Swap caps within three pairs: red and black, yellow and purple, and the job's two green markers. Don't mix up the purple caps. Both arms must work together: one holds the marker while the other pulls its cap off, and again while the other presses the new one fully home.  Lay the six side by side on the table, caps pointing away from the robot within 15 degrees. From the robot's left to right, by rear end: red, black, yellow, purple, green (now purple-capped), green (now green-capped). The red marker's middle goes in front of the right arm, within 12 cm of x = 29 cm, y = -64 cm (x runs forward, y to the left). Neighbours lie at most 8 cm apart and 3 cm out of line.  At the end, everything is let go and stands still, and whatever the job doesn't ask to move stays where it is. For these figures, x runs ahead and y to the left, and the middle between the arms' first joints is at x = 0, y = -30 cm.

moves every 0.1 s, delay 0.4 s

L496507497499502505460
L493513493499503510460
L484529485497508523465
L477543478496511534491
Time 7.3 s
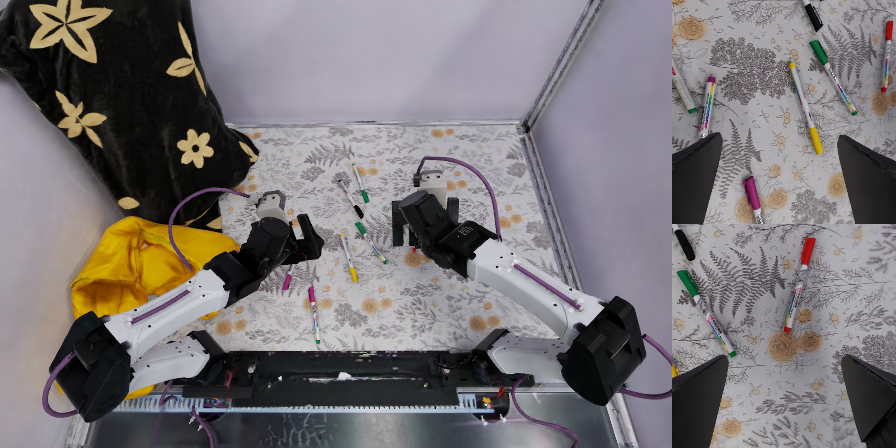C559 R545701366503566575600494501083 L478706361534555576590458490083

L469553473496512538494
L463557471497510537500
L464545476499506526500
L471531484501503516500
L482513494503501507500
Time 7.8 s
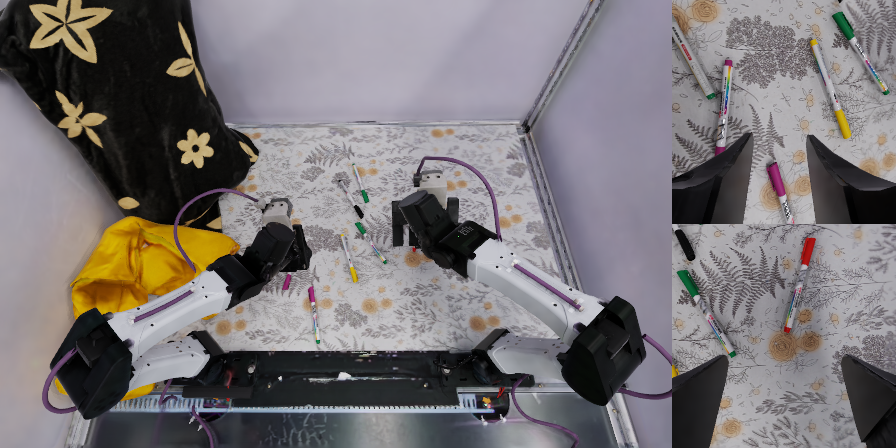C559 R545701366503566575600494501083 L475714356530563572595474484037

L492500501505500503500
L500492506506500500500
L502491507505500500500
L502492506505500499500
L502492506505500499500
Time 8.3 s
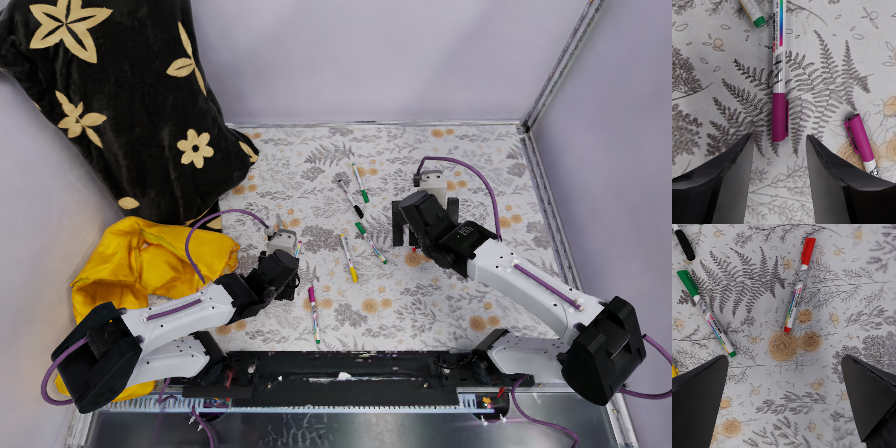C559 R545701366503566575600494501083 L464731346517574565597499476037

L502492506504500499500
L502495504503500499500
L501498502
L501499501
hold
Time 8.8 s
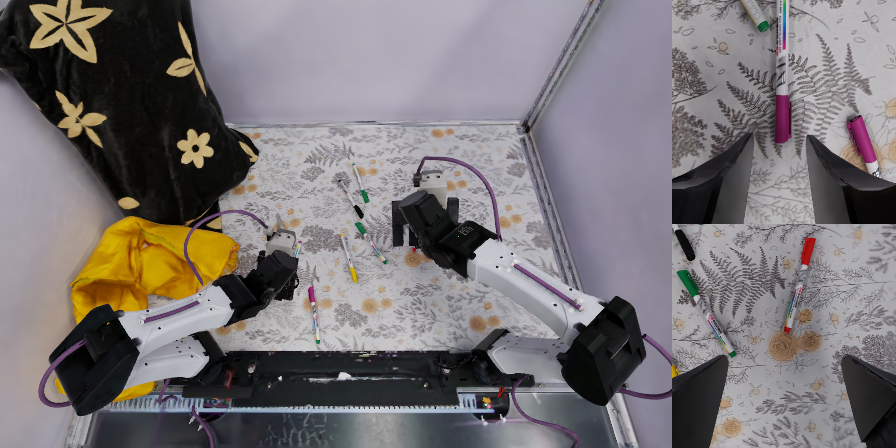C559 R545701366503566575600494501083 L464730347517572567597500476037

hold
hold
L500511500
L500522500
L500526499
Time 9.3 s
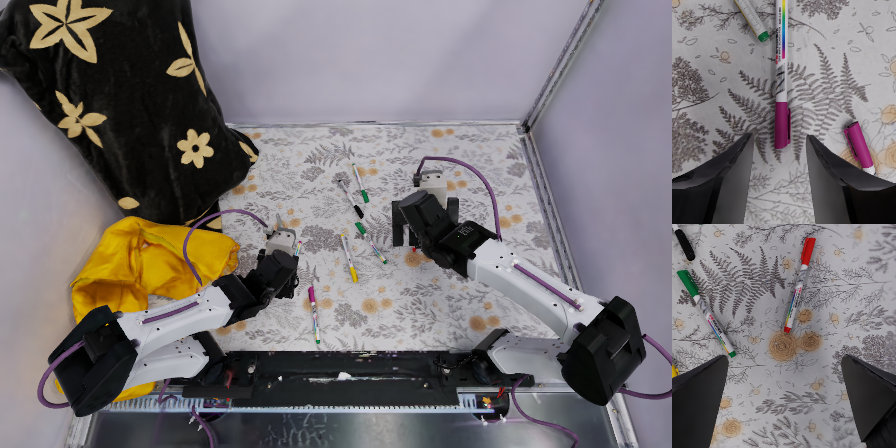C559 R545701366503566575600494501083 L464729348517570569597500476037

L500525499
L503514501
L504508503
L503507502
L501509501
L500508500
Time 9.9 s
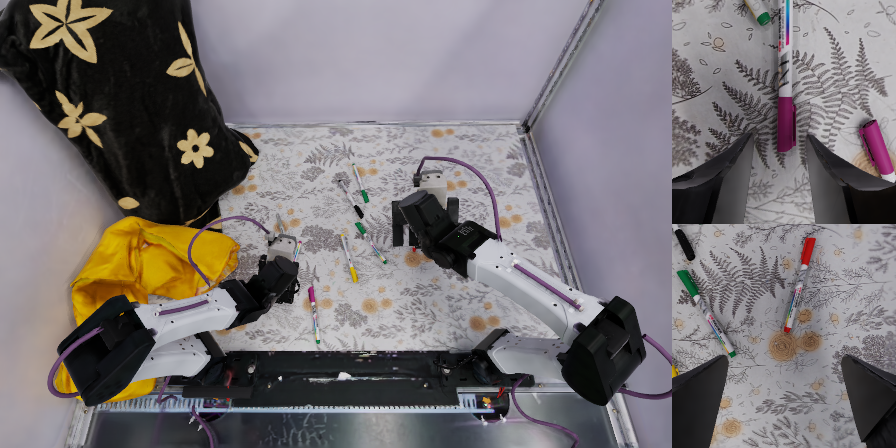C559 R545701366503566575600494501083 L464736347516571568597501476037

L499507499
L499504499
L498504498
L497505498
L497505498
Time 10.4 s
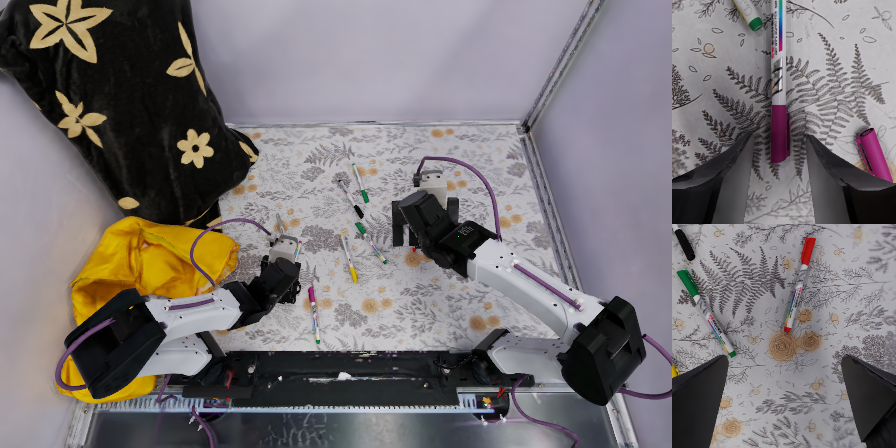C559 R545701366503566575600494501083 L465737348518570569597499476037

L498505498
L498504498
L499502499
L499502499
L499502498
